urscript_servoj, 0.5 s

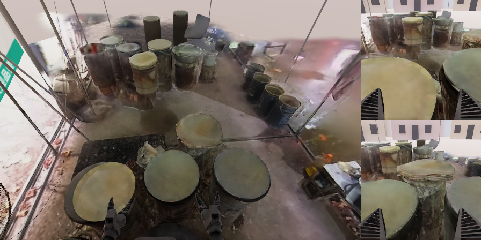R joints -128 3 8 -164 5 -16 6, 346 -249 115, 94 2 -33, 2 -100 -1, 119. L joints 129 -3 -8 -163 -4 18 -5, 332 256 84, 92 0 -39, -1 -100 -2, 119. Camera -53 -67 1160, 70 -3 -71, -2 -100 2
servoj([-2.2258, 0.0531, 0.1366, -2.8651, 0.0922, -0.2736, 0.1134]) # right
rq_move(3) # right
servoj([2.2446, -0.0503, -0.1380, -2.8457, -0.0753, 0.3060, -0.0946]) # left
rq_move(2) # left

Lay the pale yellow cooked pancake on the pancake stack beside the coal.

servoj([-2.2062, -0.0298, 0.0217, -2.7928, -0.0874, -0.1370, 0.0671]) # right
rq_move(36) # right
servoj([2.2366, -0.1142, -0.1682, -2.8478, -0.0825, 0.2414, -0.0430]) # left
rq_move(3) # left
